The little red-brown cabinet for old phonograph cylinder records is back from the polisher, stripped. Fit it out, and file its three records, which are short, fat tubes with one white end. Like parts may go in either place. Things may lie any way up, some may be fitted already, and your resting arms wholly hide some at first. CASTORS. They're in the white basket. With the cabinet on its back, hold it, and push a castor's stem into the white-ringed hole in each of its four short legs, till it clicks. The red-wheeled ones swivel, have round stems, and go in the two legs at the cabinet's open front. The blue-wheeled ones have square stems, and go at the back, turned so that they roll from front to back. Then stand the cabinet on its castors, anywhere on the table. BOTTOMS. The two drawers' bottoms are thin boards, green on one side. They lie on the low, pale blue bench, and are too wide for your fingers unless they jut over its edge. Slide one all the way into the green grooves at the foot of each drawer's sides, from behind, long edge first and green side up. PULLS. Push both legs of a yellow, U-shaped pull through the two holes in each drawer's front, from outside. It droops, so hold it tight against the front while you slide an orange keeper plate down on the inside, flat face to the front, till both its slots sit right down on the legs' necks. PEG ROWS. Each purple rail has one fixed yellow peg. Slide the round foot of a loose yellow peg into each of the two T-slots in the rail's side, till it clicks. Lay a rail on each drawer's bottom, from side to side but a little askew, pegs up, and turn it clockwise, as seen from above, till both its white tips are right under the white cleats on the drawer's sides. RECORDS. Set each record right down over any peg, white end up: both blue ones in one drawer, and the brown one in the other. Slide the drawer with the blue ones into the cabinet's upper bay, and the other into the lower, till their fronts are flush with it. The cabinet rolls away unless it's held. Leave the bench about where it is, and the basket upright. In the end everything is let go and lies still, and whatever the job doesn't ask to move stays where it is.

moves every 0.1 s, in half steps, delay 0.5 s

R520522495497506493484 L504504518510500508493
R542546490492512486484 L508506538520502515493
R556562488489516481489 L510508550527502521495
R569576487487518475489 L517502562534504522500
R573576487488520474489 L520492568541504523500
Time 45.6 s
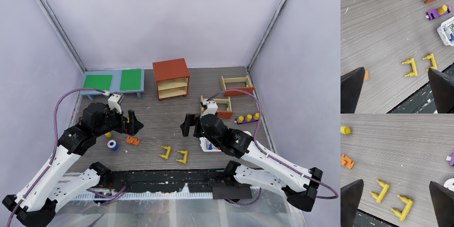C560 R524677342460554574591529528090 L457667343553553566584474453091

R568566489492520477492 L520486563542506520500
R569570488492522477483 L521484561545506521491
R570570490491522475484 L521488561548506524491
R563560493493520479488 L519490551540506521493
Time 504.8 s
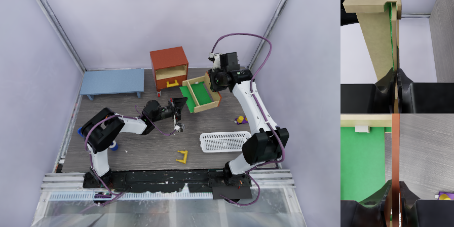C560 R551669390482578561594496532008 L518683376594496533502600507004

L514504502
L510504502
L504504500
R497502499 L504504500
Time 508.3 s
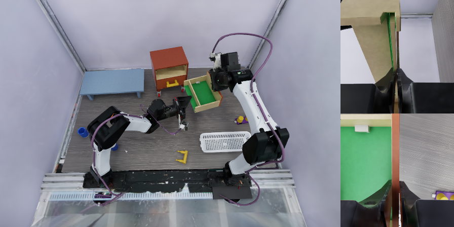C560 R552668390485577561595494531008 L523684378594495533502600510004

R493502499 L503504497
R493502499 L503504497497502499540
R493502499 L503504497497502499540
L501502497497502499540
L498480496501502493523
L498476496501504493519
L500470496502504490511
L499468494504504489500
L499468494505504491500
L499470494507504490500
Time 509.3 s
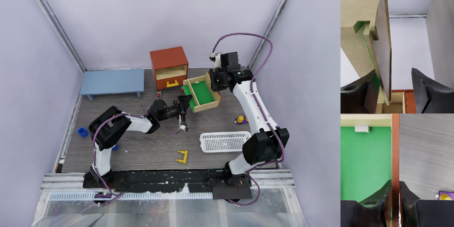C560 R551668390483577561595497531008 L524687379594499534498600507049

L486470493509502491500
L474470492510502493500
L463476491511502495500
L454484490508500499500
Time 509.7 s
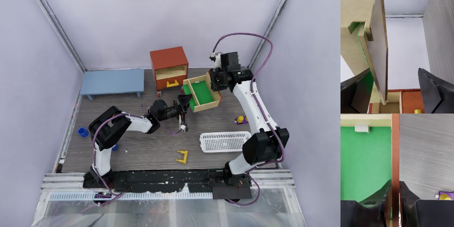C560 R551668390483577561595497530008 L524688379594500534498600506063

R505502502 L439486486506498499500
R513500505503504497493 L424492488
R522500510504508494493 L408500496498486496500
R529500511506510493493 L399508509492478493500
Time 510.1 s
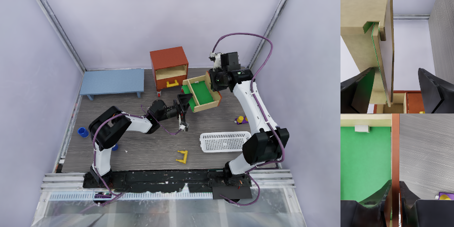C560 R551668390482577561595497532008 L524685378594495532502600508063

R529502506501510493493 L396516517483470481500
R529506500499510492493 L394518522477464473500
R523470496499510492493 L399530528470460472500
R518440492495510494493 L401542534464456474500
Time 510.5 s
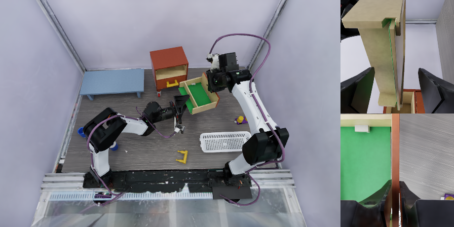C560 R548669389477578558593500536008 L518681373595490528506599513063

R516420491496510495493 L409554537463458482500
R507406492500518500493 L410566539460456485496
R501414482497526503493 L410574539457456489500
R495428478493528503493 L413572535457456489500
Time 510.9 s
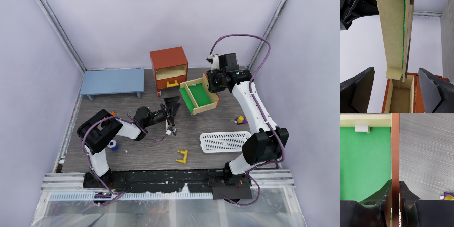C560 R549670389479579558594500535008 L508680371592483535514598511063

R472436477496536511493 L407564531457452487500
R456446476500544515493 L399554528457448482500
R466466478499540513493 L411540523465456485500
R463474477504546518493 L407526518469454481500
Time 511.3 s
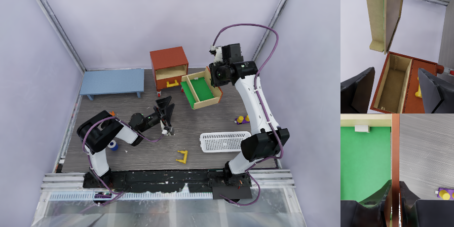C560 R550657389481578560595499532008 L500682372585477547525597502061

R464478479505554522493 L404522515470452478500
R455482474507560525493 L393532511468448477495
R444484464508562527493 L387536512467446475495
R451484459509566529493 L384534511468444473495
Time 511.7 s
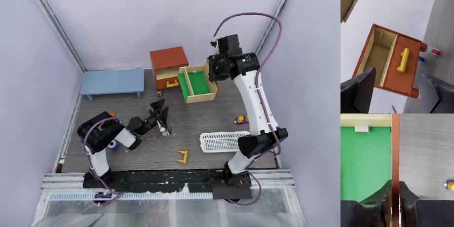C560 R543647385484577562598504520008 L492689374576484563530595488060

R459480457511572530493 L381530510469442470500
R465480457514574531493 L381532508471442469500
R468482458513576529493 L382538505473442469500
R469488457512574527493 L383546503471444469500
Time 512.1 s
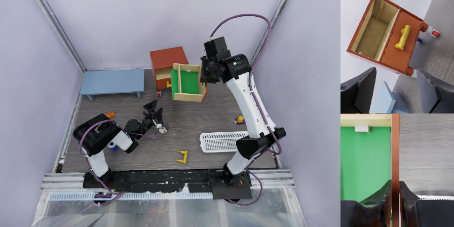C560 R534646381488576564599513503008 L483691376563487576540590482057

R469492461512574526493 L380548502473442469500
R464506474513566518493 L384540502477446469495
R458522486513560514493 L389536502482448469495
R467528495512550508493 L399532500483454472500
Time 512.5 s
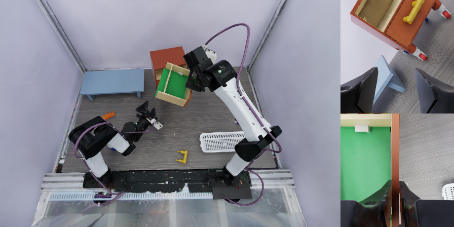C560 R521647372494575566594526479008 L472692377545489588556581482054

R481540502510538498493 L404530497486456473500
R494550507509528491493 L406530496488458473500
R502560510506520484493 L407532494488458473500
R506574513504514479493 L406532492488460473500
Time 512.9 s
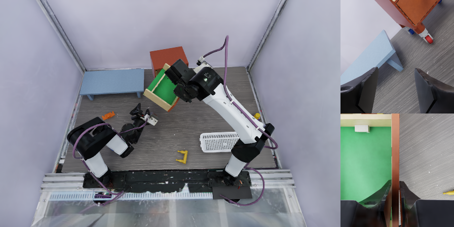C560 R510649363501575566582537457008 L462696378527493596570570486051

R501576517505510478493 L408532491489460472500
R503578521505508478493 L408532491489462472500
R505580520505506476493 L410534490491462471500
R515592513500504467493 L415528492494462468500
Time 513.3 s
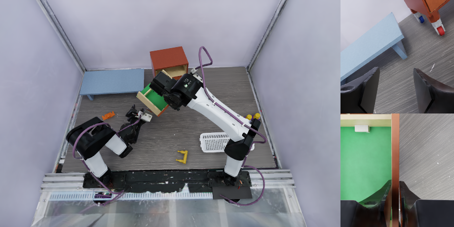C560 R503658360508577564575537446008 L454698379513495599580559493049

R523606507495502460493 L420524492497464464500
R533618500489500452493 L421520494497462464500
R533618496487498451493 L419524491491462467500
R524594500492496462493 L415538488482462475500
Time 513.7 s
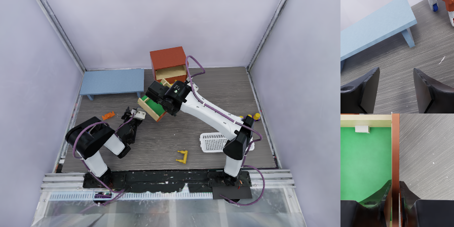C560 R501669360512578561574533442008 L446701379500500600587550500049

R518580505497498469493 L410554481474462481500
R518580505497498469493 L408570476467460484500
R516584506497498469493 L409584473462462489500
R518582505498498470493 L403578474460458485500
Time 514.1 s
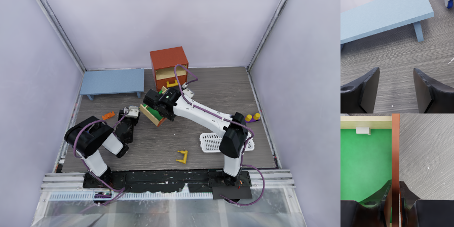C560 R501685360522580556576522439008 L439703380489502599593536509049

R520572504499498474493 L397564476461456482500
R520554504502498479493 L396550479464456479500
R520540504505496482493 L406544481466460478500
R520530504505496482493 L419552477464466483500
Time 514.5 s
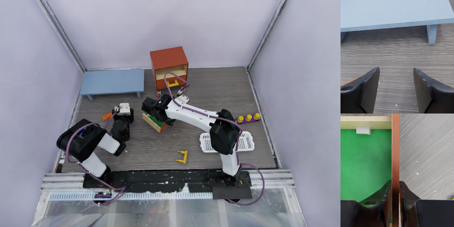C560 R501699360531581550578509438008 L432703380479507598596522519049

R521520504505496482493 L433560473462472489500
R521512504505498482493 L443558471465476492500
R524510500504498480493 L447550471469478494500
R526508499504498480493 L448542473474480496500
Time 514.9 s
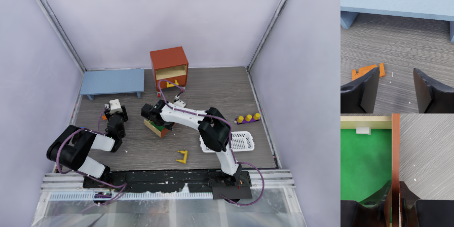C560 R501711360535581547579502438008 L420705381466518592594511533049

R528510498504496480493 L450536477477480497500
R529512500503498481493 L450532477479482496500
R530514499502498479493 L451530478479480498500
R529512500501498482493 L456528476480484500500
